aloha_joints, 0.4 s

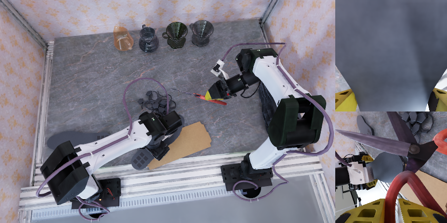R joints -2 102 77 -82 -55 -26, 276 -174 176, -14 82 -55, 19 -52 -83, 10. L joints -58 99 69 -65 1 -12, 133 58 80, -6 7 -100, -76 -65 0, 66. Camera -4 3 878, 33 -2 -94, -11 -99 -2
[-1.010, 1.727, 1.202, -1.136, 0.013, -0.203, 0.71, -0.027, 1.772, 1.344, -1.429, -0.951, -0.454, 0.11]

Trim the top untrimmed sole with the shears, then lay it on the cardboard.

[-1.066, 1.838, 1.308, -1.132, -0.018, -0.027, 0.27, -0.074, 1.634, 1.137, -1.007, -0.840, -0.574, 0.00]
